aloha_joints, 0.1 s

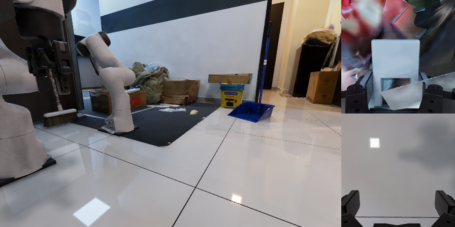R joints 1 -41 1 -153 0 112 46, 330 -242 315, 0 0 -100, -100 0 0, 85. L joints 9 -39 127 -104 38 122 -74, -507 639 146, 0 -2 -100, 53 85 -1, 47. Camera 740 -413 347, -48 84 -24, 87 50 0
[0.153, -0.680, 2.208, -1.808, 0.660, 2.133, -1.289, 0.55, 0.018, -0.715, 0.010, -2.671, 0.008, 1.958, 0.799, 1.00]

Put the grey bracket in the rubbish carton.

[0.133, -0.727, 2.241, -1.815, 0.696, 2.192, -1.311, 0.08, 0.018, -0.715, 0.010, -2.671, 0.008, 1.958, 0.799, 1.00]
